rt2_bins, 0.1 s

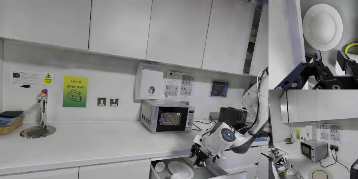R 360 187 -12, 57 -17 -80, -77 22 -59, 36. Camera -113 967 491, 86 -51 -10, -50 -86 11

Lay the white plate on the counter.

0 131 122 114 129 133 142 150
